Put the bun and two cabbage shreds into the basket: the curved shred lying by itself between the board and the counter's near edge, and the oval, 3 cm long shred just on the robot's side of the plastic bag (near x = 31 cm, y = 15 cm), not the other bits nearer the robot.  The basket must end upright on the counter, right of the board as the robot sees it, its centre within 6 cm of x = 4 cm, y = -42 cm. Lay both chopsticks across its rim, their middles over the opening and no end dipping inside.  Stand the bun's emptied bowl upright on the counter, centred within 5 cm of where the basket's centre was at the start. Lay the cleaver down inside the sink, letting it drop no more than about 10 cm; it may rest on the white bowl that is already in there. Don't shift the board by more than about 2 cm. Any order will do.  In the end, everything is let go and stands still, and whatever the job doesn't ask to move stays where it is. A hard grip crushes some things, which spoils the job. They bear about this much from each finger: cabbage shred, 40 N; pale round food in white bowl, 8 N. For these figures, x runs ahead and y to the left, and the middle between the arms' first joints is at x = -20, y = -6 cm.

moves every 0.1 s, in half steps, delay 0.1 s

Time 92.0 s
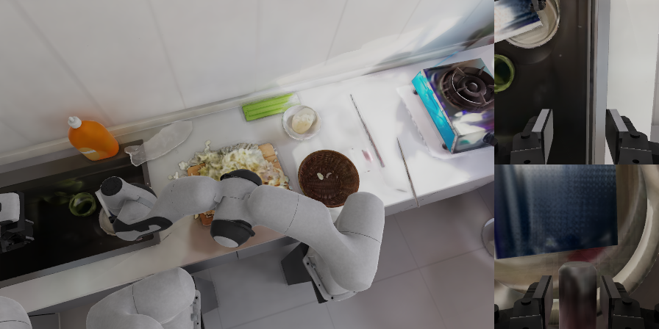C568 R378821322486598490585517549044e492709305 L349715290500600499527499404036e438631211

R507502498
R509504496
R507506498
R504504499
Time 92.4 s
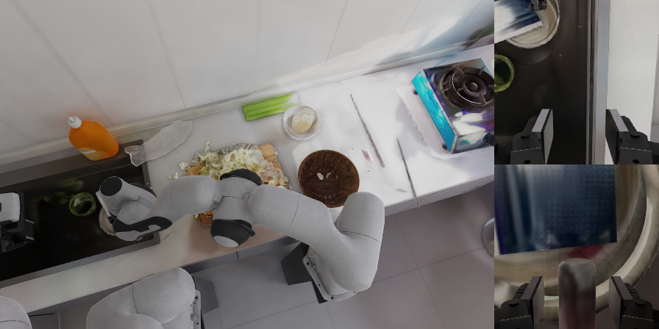C568 R379821321487599490585517550044e492708305 L349715290500600499527499404036e438631211

hold
R497500503
R497498503
R497500503
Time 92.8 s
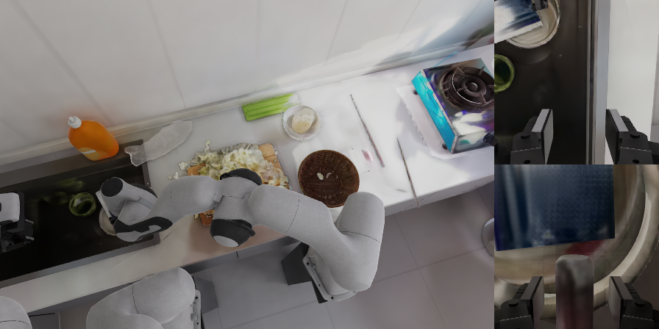C568 R379822321486599490585517550044e492708305 L349715290500600499527499404036e438631211

hold
hold
hold
R501486504
R503472505
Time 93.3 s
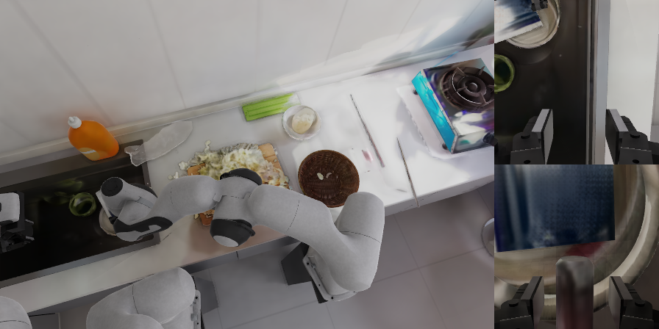C568 R379821321486599490585517550044e492706306 L349715290500600499527499404036e438631211

R511428507
R518390509
R526358511
R533342508
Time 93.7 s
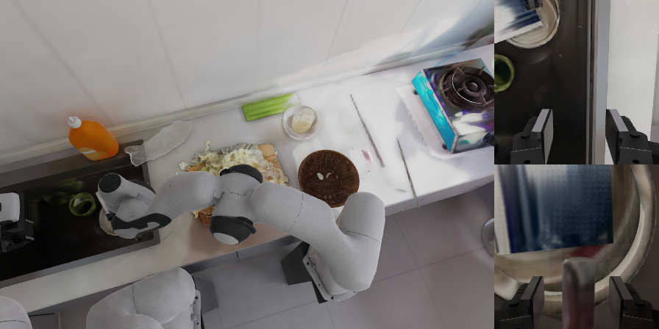C568 R378810324484598491585518550044e493698307 L349715290500600499527499404036e438631211

R540340504
R546346499496500493500
R548352498496500493500
R546356497496500493500
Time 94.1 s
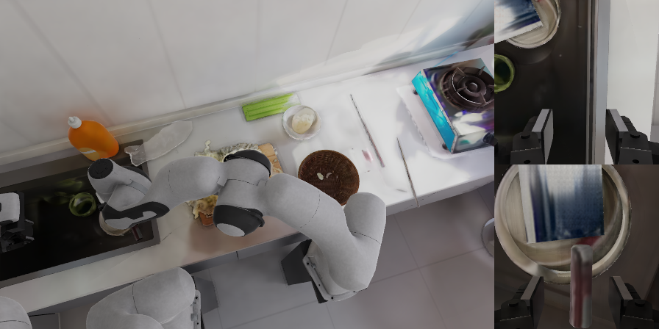C568 R381783328484598492585518550044e498677308 L349715290500600499527499404036e438631211

R559366505496502493500
R574374511496506493500
R589404516494508490500
R598430519495510488500
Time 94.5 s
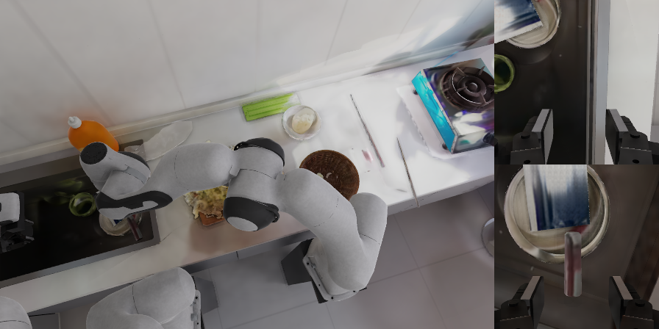C568 R388767331486599493586516549044e505664308 L349715290500600499527499404036e438631211

R601450518495512488500
R599462517495512488500
R597464515497514489500
R595462516497514489500
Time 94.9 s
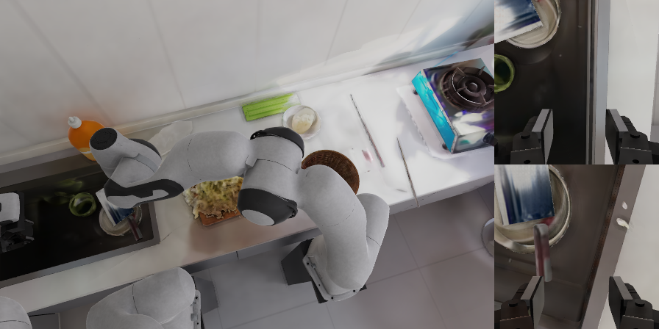C568 R402760337490599493588512545044e514653308 L349715290500600499527499404036e438631211

R594458518496514491500
R594456520496516491500
R594456522498516491500
R594458522499516489500
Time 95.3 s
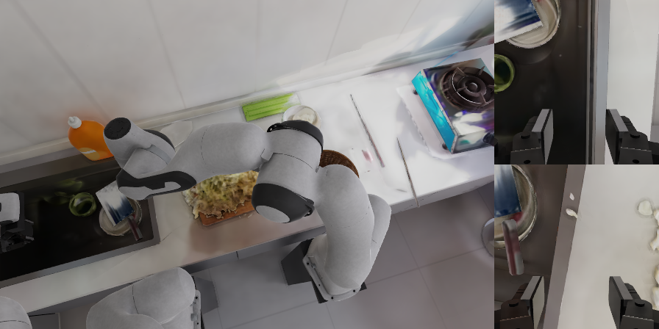C568 R415755342494600493591509541044e521646308 L349715290500600499527499404036e438631211

R593460524499516489500
R591462523499518489500
R588468529499518489500
R587474532499520489500
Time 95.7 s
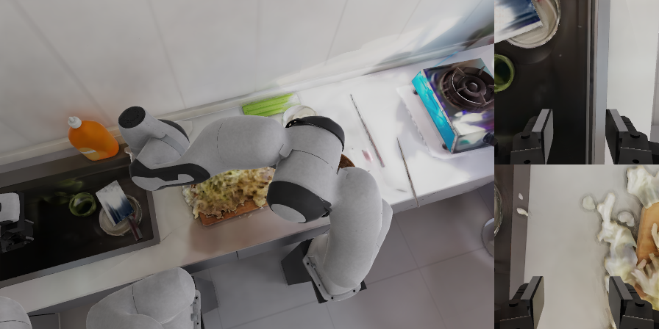C568 R428751348498600495593504536044e529640306 L349715290500600499527499404036e438631211

R584480536499520489500
R580486541499520489500
R580490543499520489500
R577490545501520488500
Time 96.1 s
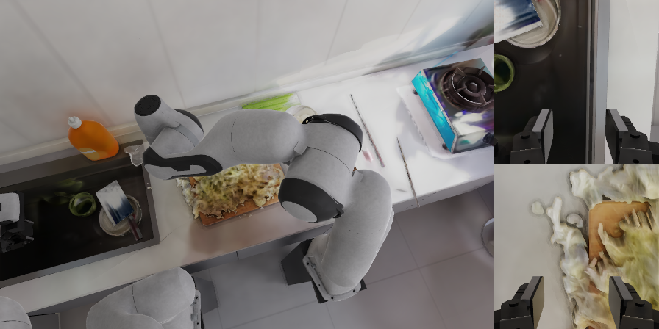C568 R443749357503600494596499527044e535636306 L349715290500600499527499404036e438631211

R577490546501518488500
R576490548501518488500
R578490551503518486500
R579490553503516486500
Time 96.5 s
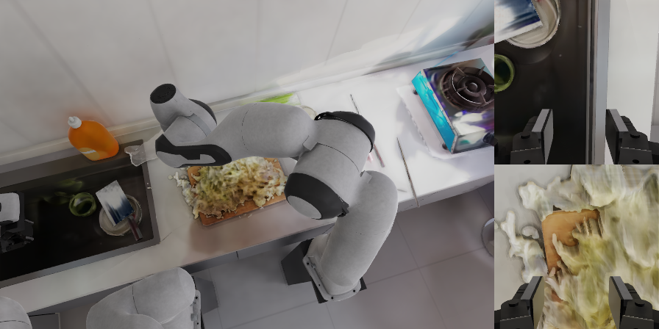C568 R455749364507600493598495519044e538635306 L349715290500600499527499404036e438631211

R579488553506516485500
R579488555506516485500
R579488555506516485500
R579488555506516485500
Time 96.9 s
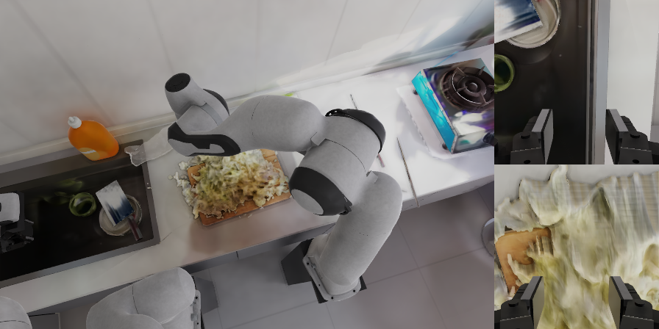C568 R465749372511599493599490514044e541634307 L349715290500600499527499404036e438631211

R579488555506518485500
R579488555506518485500
R578488557506518485500
R576488557506516485500
